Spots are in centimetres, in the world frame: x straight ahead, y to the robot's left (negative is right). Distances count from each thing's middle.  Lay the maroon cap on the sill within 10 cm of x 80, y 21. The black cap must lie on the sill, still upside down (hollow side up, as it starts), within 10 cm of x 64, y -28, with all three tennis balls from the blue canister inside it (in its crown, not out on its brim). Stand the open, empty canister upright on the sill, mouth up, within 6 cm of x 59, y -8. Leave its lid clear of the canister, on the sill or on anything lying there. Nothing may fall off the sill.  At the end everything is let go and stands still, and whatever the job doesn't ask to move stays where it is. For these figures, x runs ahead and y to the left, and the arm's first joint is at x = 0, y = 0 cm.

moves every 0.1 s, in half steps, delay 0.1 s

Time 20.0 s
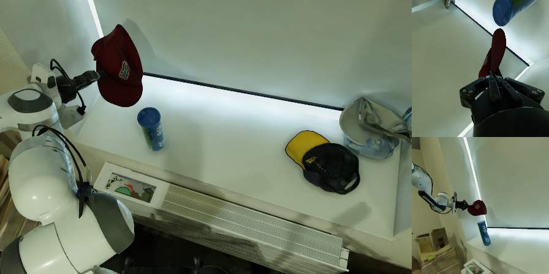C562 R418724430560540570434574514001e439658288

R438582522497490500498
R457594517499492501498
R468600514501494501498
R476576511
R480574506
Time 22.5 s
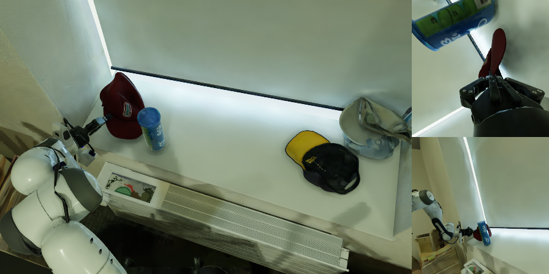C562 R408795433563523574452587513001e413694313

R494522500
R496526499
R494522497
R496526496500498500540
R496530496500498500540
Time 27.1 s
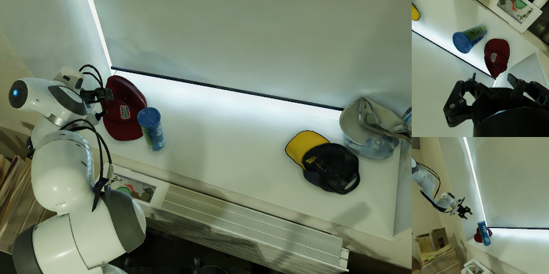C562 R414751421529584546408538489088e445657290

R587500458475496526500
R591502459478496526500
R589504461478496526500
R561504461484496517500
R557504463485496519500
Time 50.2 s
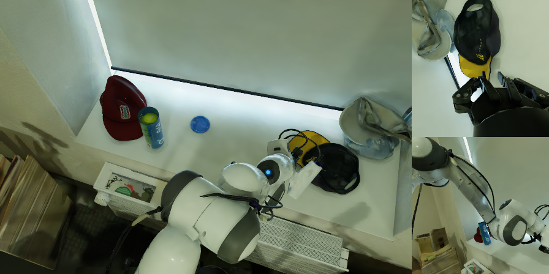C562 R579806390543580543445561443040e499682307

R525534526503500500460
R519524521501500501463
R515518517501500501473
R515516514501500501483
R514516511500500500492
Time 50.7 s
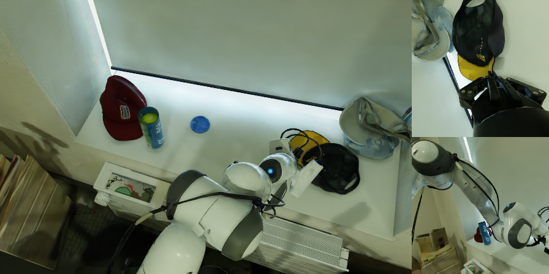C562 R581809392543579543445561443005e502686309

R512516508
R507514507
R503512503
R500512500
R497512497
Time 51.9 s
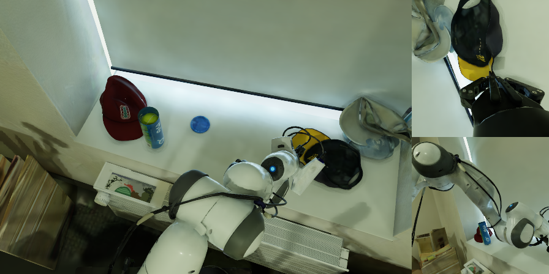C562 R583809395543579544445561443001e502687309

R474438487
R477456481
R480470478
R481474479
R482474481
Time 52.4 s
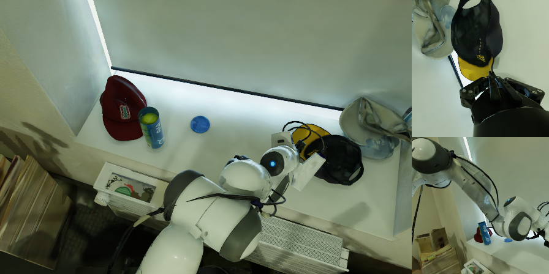C562 R582804396543579544445561443001e500683308

R485474483
R488480486
R493488490
R497498494
hold
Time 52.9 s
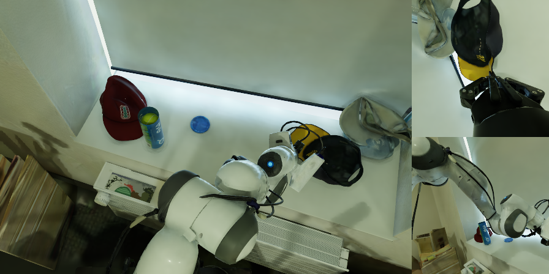C562 R579800393543579543445561443001e498680306

R504506501
R504504504
R504504504
R504504504
R504504504
R504502504
R504502504
R504504504
R504502504
R504502504
R504502504
R504504504
R503502503
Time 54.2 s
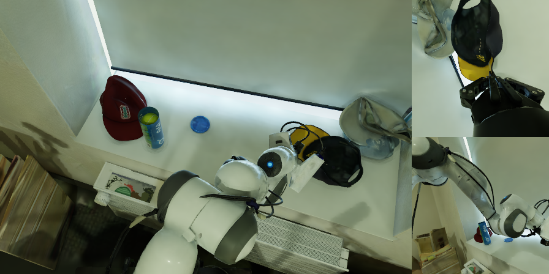C562 R580800393543579543445561443001e498679306

hold
hold
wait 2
R471500508501498501499
R442500517501494501499
R441500516
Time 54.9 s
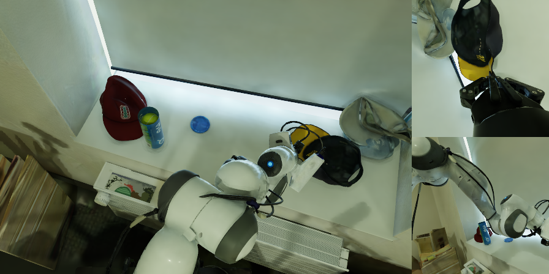C562 R579800394543579543445561443001e497680307

R423498518500494500499
R414494515501494499498
R404490514501492499498
R427486505503494500499
R425482501503494500498
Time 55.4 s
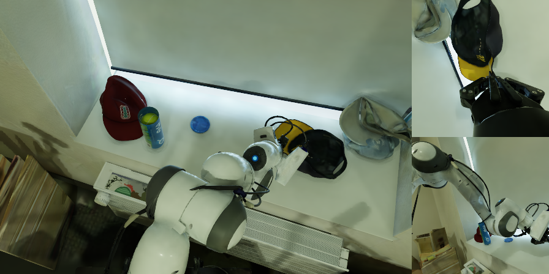C562 R564803401539580545448560439001e490679311

R424478499503494497498
R411478504503494497498
R425480501
R421480502503494500498
R419480501503494500498
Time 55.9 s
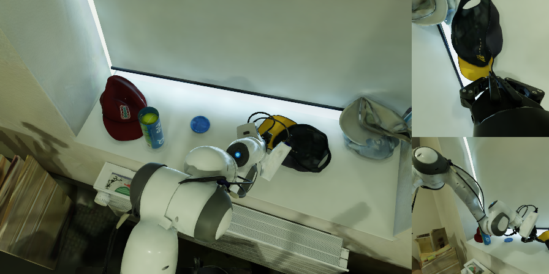C562 R552803405538580546450560437001e484678313

R412480502503494500498
R432480496
R426480499504494498498
R422480501503494497498
R411480504503492497498
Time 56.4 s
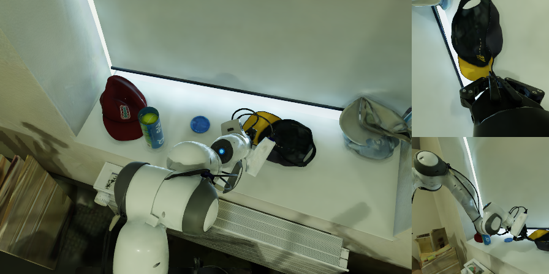C562 R539803408536580548453560435001e476677315

R429480499503494500498
R426484502503494500498
R429488499503494500498
R425490501504494498498
R435490499504496498498
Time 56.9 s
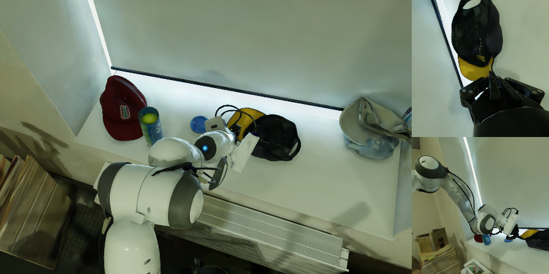C562 R524803413533580550456560433001e468676316

R450504494
R469514490
R480522486
R487526488503498497498
R490522490
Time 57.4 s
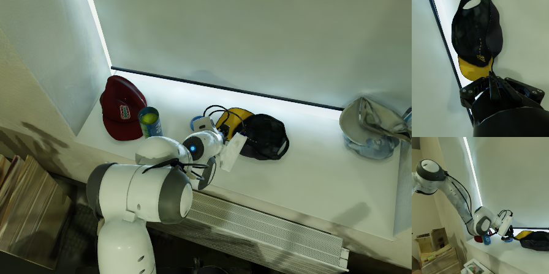C562 R516806413532580550456559432001e463677317

R493518493
R493514496
R493514499
R493514502
R490518502
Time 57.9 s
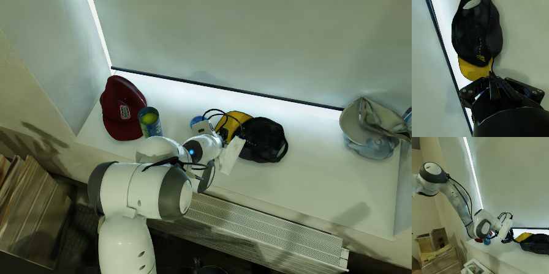C562 R516809412533580550457560432001e463680320

R490516502504500498538
R492514500503500500538
R493510502503500500536
R494504503506500500526
R494500503506500500518
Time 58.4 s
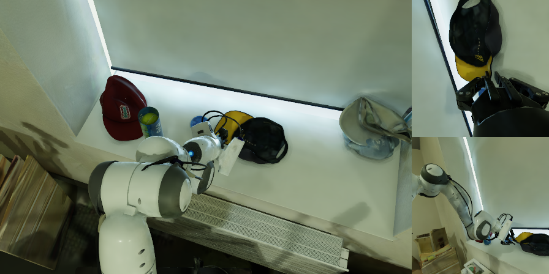C562 R515811412533580550457560432027e463681321

R496500502506500500508
R496502499
hold
hold
hold
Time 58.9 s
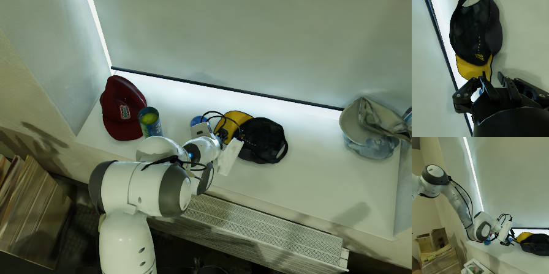C562 R515812413533579552458561433040e463682321

R501498496
R501498496
R500498497
R497498497
R497498497
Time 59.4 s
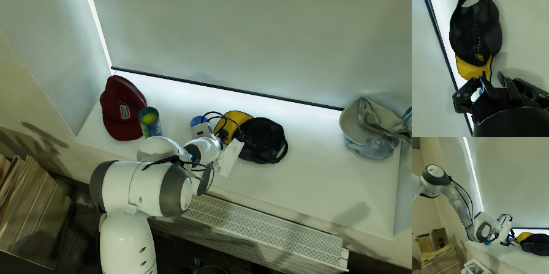C562 R515812412533579552457561434040e463682321

R497496497
R499496499
R499496499
R499496499
R499496499
R499496499
R499496499
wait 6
R487474482492498500500
R475446463483500500500
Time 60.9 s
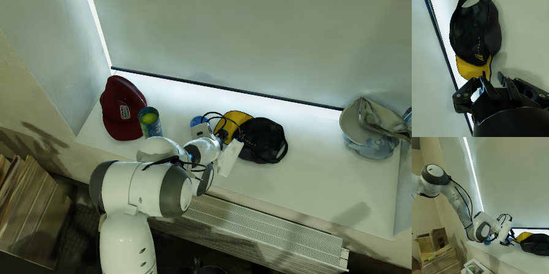C562 R515811412533579552457561434040e462680320

R451422453472500512540
R431406451467500524540
R418408461466500536540
R419418470469502542536
R422432478473500546526
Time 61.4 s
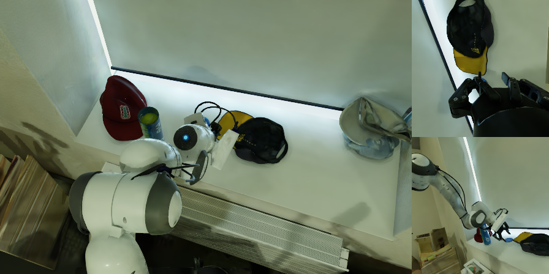C562 R504799407523589538453545424066e459668308

R423444488476500549517
R425454501483498553508
R427462508490498554500
R430472513499496557500
R433480516506496555500
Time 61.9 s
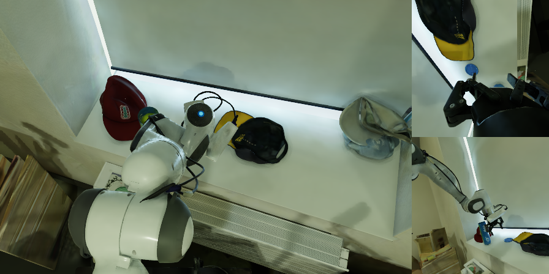C562 R490789403494596526444519420087e465660296

R437486517511496555500
R441490519517496555500
R445492520521496553500
R450492521526496552500
R454494523528496552500
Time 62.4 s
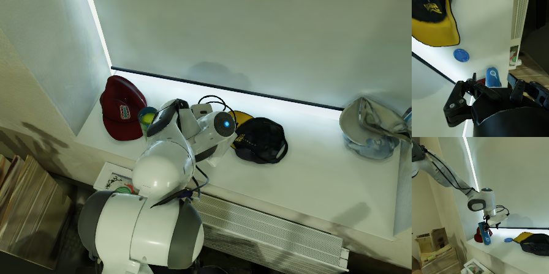C562 R478786403462587533442506419087e469659295

R454500523530498550500
R457506522530498550500
R458510521527500547500
R471510522521500536500
R475508523518500533500
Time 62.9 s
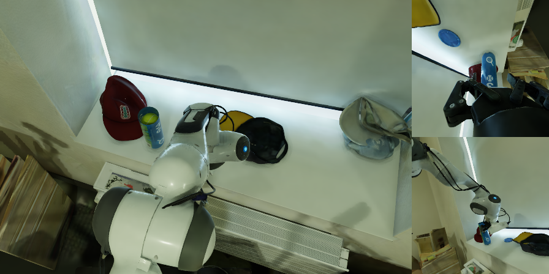C562 R469784403437564545444502417087e475661296

R475504523518502531500
R477502528518502531500
R484504526516502526500
R485506524515502525500
R485506527515504525500
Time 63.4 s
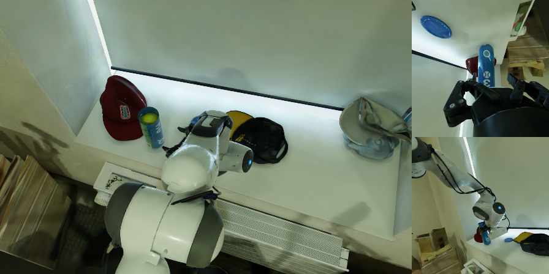C562 R465784403429551548445501417087e479663298

R485506527515504528500
R492506529512504522500
R499508527508504515500
R505506530507504510500
R505504530506504508500
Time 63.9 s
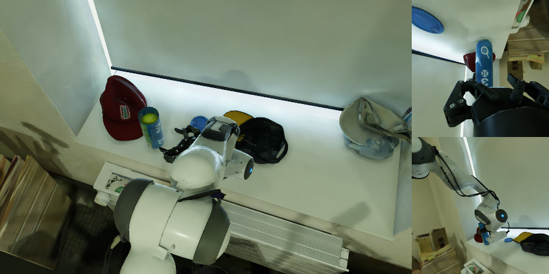C562 R462784403424541550445500416087e482666300

R505502530504504507500
R505504530504506507500
R505506524503504506500
R505508515
R503506508
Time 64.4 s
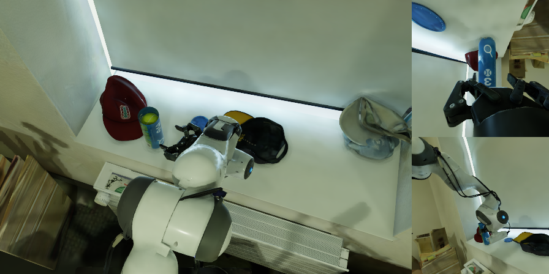C562 R462784406423538552444500417087e483667301

R502502504
hold
R499496499
R498496496
R498496496
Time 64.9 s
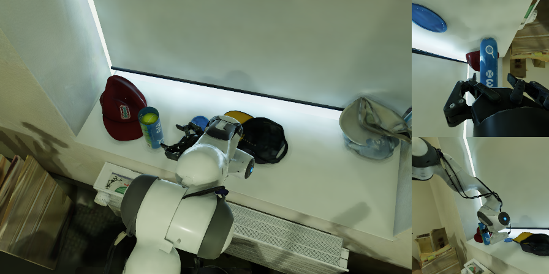C562 R463785407423537552444500417087e484669303

R498496496
R498496496
R498496496
R498498496
R498498496
R498498496
R498498496
R498498496
R498498496
R498500496
R498500496
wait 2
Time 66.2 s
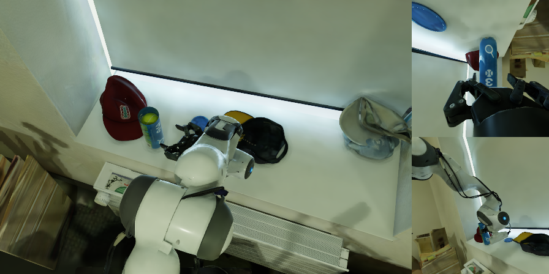C562 R462784407423537552444500417087e483668302

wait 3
R489512517
R478520535
R469528548
R465536558
R468540558
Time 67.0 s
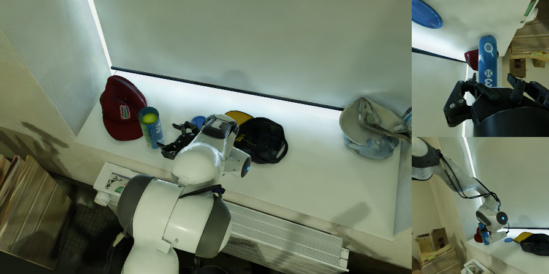C562 R458785409423537552444500417087e482669304

R470542555
R475540550
R477540547
R477538547
R476538546
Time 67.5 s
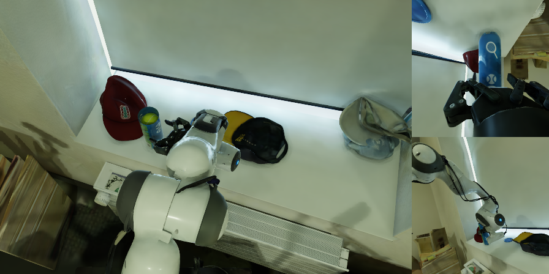C562 R452788414423538551445499417087e481672308

R477534542
R480532536
R484530529
R487528523
R486528517
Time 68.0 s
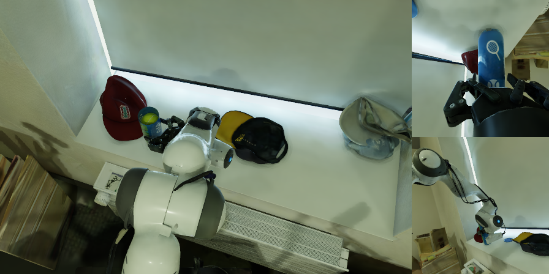C562 R446791417423538551444498417087e480674311

R485528516
R491526516
R495524514
R500522514
R503520514
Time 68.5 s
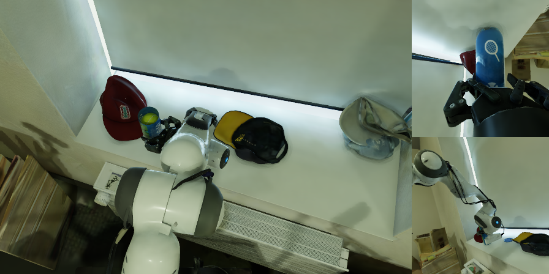C562 R444791417423537551444498417087e479674311

R503520514503502497460
R503520514501502499460
R502518513501502499460
R500514511501500499460
R502514510501500499460
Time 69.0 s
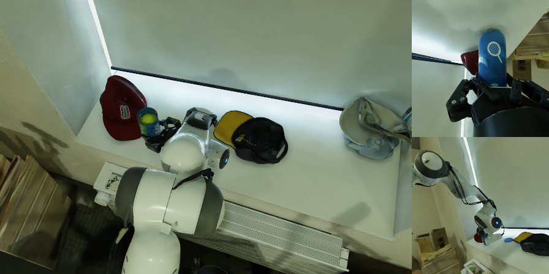C562 R444792418423538552444499417074e479675312

R502514507501500499460
R503514506
R503514503
R504514501
R504514501
R503514500
R503514500
R503494500
R503474500
R503454500
R504436498
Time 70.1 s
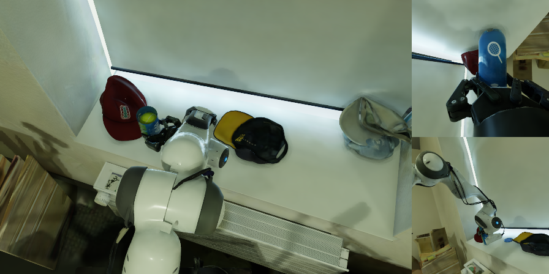C562 R444792419423537552444500417073e479675312

R503436497
R500442494
R498452490
R497462486
R498470484
